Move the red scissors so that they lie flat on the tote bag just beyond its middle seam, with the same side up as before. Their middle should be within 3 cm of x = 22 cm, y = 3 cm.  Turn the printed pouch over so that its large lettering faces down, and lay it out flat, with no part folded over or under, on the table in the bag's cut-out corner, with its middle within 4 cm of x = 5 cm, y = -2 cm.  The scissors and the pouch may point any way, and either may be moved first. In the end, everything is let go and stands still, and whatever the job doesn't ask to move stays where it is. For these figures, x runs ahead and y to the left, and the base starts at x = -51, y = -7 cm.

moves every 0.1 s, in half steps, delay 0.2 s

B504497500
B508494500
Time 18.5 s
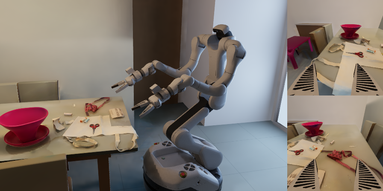C519 R442663743416542466463502593119e591643791 L487665632418543463460502592119e636644685 E500533

B511491500
B514488500
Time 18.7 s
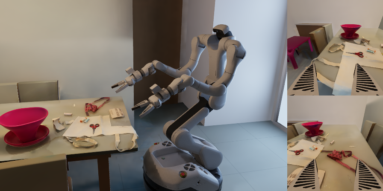C519 R441663743416542466463502593119e591643791 L487665632418543463460502592119e636644685 E500533

B516486500
B516486500
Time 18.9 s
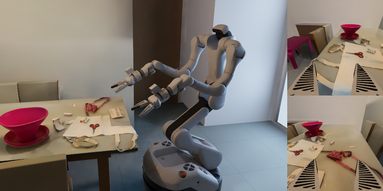C519 R440663743416542466463502593119e590643791 L486665632418543463460502592119e634644685 E500533

B517485500
B517485500
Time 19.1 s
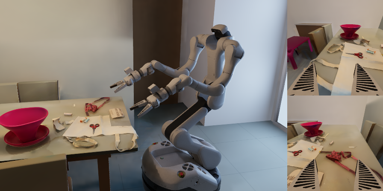C519 R438663743416542466463502593119e588643792 L484665633418543463460502592119e632644686 E500533

B517485500
B517485500
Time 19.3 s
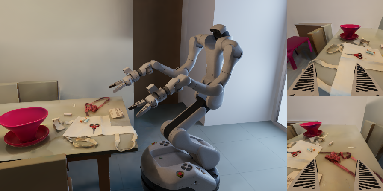C519 R436663744416542466463502593119e586643792 L482665633418543463460502592119e630644686 E500533

B516485500
B516486500
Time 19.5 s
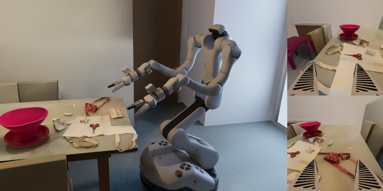C519 R433663745416542466463502593119e583643793 L479665634418543463460502592119e628644687 E500533

B516486500
B516486500
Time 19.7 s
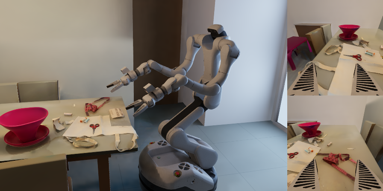C519 R431663746416542466463502593119e581643794 L477665635418543463460502592119e625644688 E500533

B517485500
B517485500
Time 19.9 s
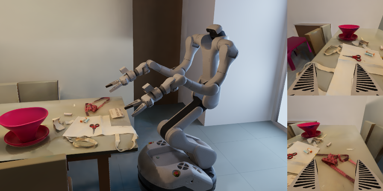C519 R429663746416542466463502593119e579643794 L475665635418543463460502592119e624644688 E500533

B517485500
B517485500
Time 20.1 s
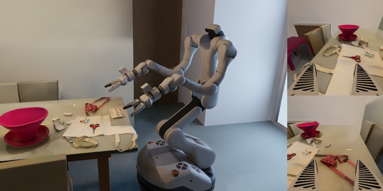C519 R427663747416542466463502593119e577643795 L473665636418543463460502592119e622644689 E500533

B517485500
B516485500
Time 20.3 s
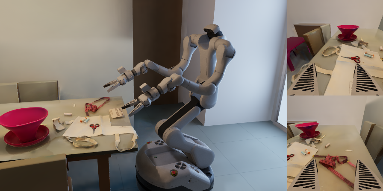C519 R424663748416542466463502593119e574643796 L470665637418543463460502592119e619644690 E500533

B516485500
B516485500
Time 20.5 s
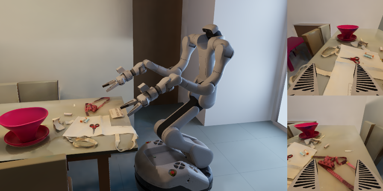C519 R422663748416542466463502593119e572643797 L468665638418543463460502592119e616644691 E500533

B516485500
B517486500
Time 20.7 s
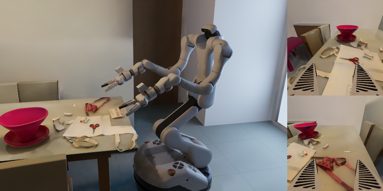C519 R420663749416542466463502593119e569643797 L466665638418543463460502592119e614644691 E500533

B517486500
B517486500
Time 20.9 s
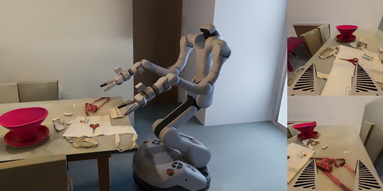C519 R417663750416542466463502593119e567643798 L463665639418543463460502592119e612644692 E500533

B517485500
B513488500
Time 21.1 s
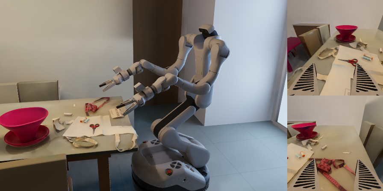C519 R415663750416542466463502593119e565643799 L461665640418543463460502592119e609644693 E500533

B509491500
B505494500
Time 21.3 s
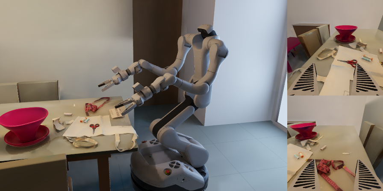C519 R413663751416542466463502593119e563643799 L459665640418543463460502592119e607644693 E500533

hold
hold
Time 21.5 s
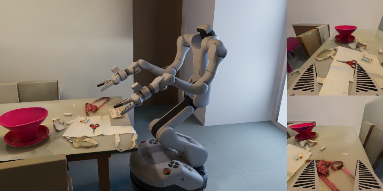C519 R411663752416542466463502593119e561643800 L457665641418543463460502592119e606644694 E500533

hold
hold
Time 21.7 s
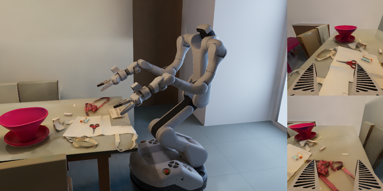C519 R411663752416542466463502593119e561643800 L457665641418543463460502592119e605644694 E500533

L489510558502504496460
L480520617506506492460
L476526648508508490460
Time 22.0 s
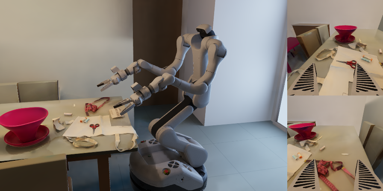C519 R411663752416542466463502593119e561643800 L457665643418543463460502592109e605644695 E500533

L477524646506508490468
L478528642506508490476
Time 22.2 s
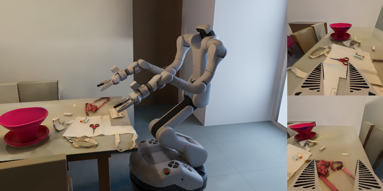C519 R411663752416542466463502593119e561643800 L454667656418546466463501593070e603644699 E500533

L479530641506508490500
L482538639505506487500
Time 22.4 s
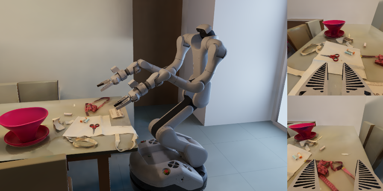C519 R411663752416542466463502593119e561643800 L452669670419550470465501594043e600645705 E500533

L482542638505506487500
L482542638505508489500e476488533
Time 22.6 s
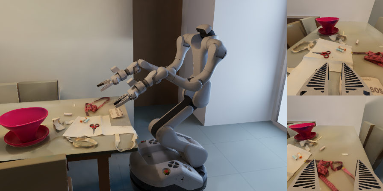C519 R411663752416542466463502593119e561643800 L450672684420553472468500595041e597644711 E500533

L483542636504508491500e477486525
L485542626504508491500
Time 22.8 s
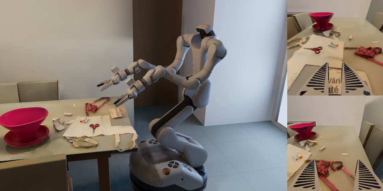C519 R411663752416542466463502593119e561643800 L449677698422557475470500595041e595643716 E500533

L483542629505508489500
L489522584502504494500
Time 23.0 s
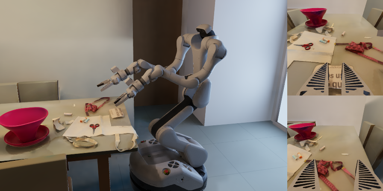C519 R411663752416542466463502593119e561643800 L447681711423560478473500596041e592641719 E500533

L493502534
Le496498490
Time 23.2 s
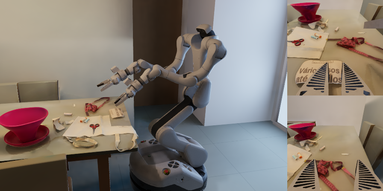C519 R411663752416542466463502593119e561643800 L446685722425563481475500597041e590640723 E500533

Le496498488
L499500493
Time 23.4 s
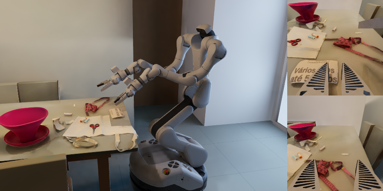C519 R411663752416542466463502593119e561643800 L446685725425563481475499597041e589639724 E500533

hold
hold
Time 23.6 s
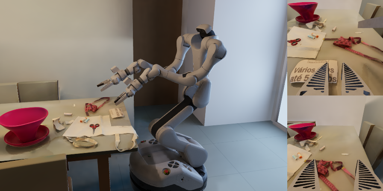C519 R411663752416542466463502593119e561643800 L446685725425563481475500597041e589639723 E500533

hold
hold
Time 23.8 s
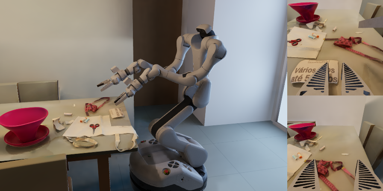C519 R411663752416542466463502593119e561643800 L446685724425563480475500597041e589639723 E500533

hold
hold
hold
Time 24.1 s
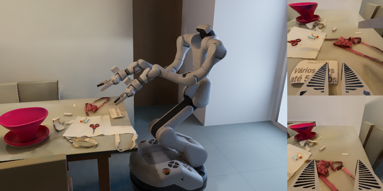C519 R411663752416542466463502593119e561643800 L446685725425563481475500597041e589639723 E500533

hold
hold
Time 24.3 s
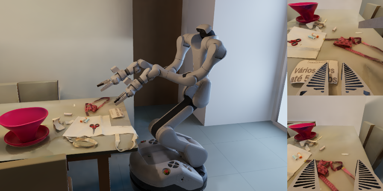C519 R411663752416542466463502593119e561643800 L446685724425563481475500597041e589639723 E500533

hold
L493520501
L484538502
L481544503
L483538504e483490467
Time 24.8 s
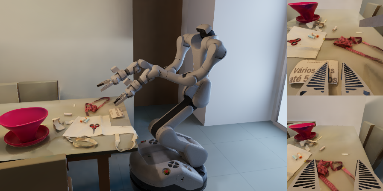C519 R411663752416542466463502593119e561643800 L445687724425563480475500597041e589639722 E500533

L489530500e487492462
L494524482
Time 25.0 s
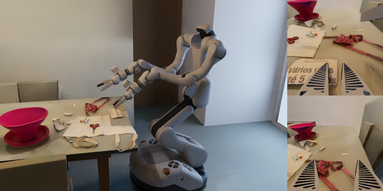C519 R411663752416542466463502593119e561643800 L443692726425563481475500597041e587638721 E500533

L497512490
L501508498
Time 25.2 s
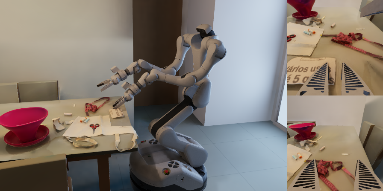C519 R411663752416542466463502593119e561643800 L442694725424563481475499597041e586637718 E500533

L503504499
hold
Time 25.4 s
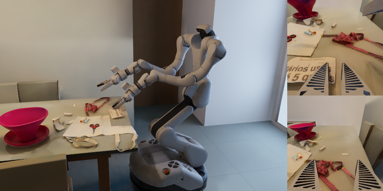C519 R411663752416542466463502593119e561643800 L442695725424562481475500597041e586637717 E500533

hold
hold
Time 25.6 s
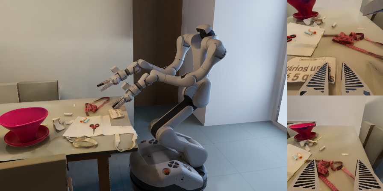C519 R411663752416542466463502593119e561643800 L442695724424563480475500597041e586637717 E500533

L502502501501500498460
L502502501501500498460
L501502503500500500479
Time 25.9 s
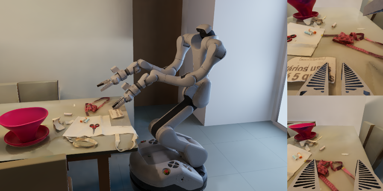C519 R411663752416542466463502593119e561643800 L442695724424563480475500597031e586637717 E500533

L500502500500500500493
L500500500500500500493
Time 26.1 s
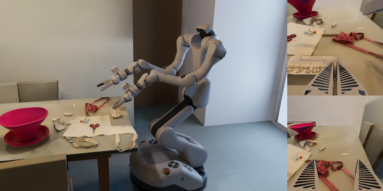C519 R411663752416542466463502593119e561643800 L442695724425563481475500597008e586637717 E500533

L498498499500500500493
hold
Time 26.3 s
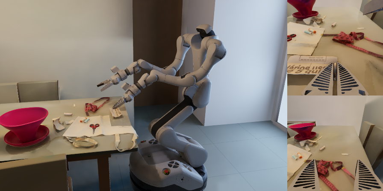C519 R411663752416542466463502593119e561643800 L442695725425563481475500597008e586637717 E500533

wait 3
L502472494
L505444489
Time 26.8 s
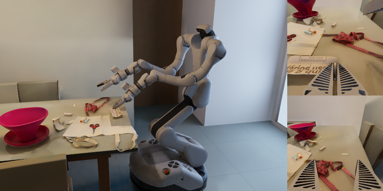C519 R411663752416542466463502593119e561643800 L442695724425563481475500597008e586637717 E500533

L504424484
L503422486e492492477
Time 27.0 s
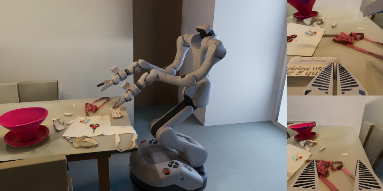C519 R411663752416542466463502593119e561643800 L442693724425563481475500597008e586637717 E500533

L502420490504500502493e489490474
L501418483503502503493
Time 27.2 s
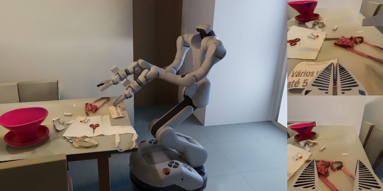C519 R411663752416542466463502593119e561643800 L443686723425564481475500597008e586637716 E500533

L500418489507502505493
L499420497511502505493
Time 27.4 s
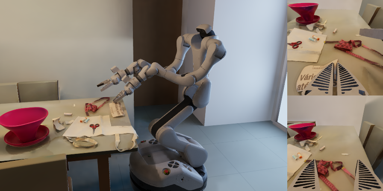C519 R411663752416542466463502593119e561643800 L443678722425564482476498597008e585636714 E500533

L500420506513502505493e485486485
L498418510513502505493e483484482
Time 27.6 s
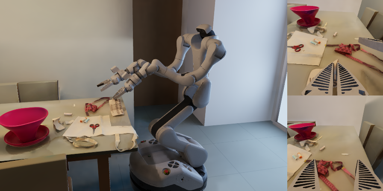C519 R411663752416542466463502593119e561643800 L444671721424564485476495597008e584635713 E500533

L499418497511502505493
L497418501513502505493
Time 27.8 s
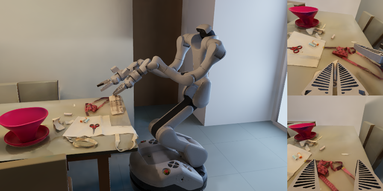C519 R411663752416542466463502593119e561643800 L444664723423563489477489597008e583634712 E500533

L497446507509502504493
L498476506e495494496
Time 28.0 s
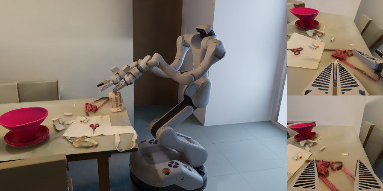C519 R411663752416542466463502593119e561643800 L444658722423563491478486596008e581633712 E500533

L499492502
L500496496
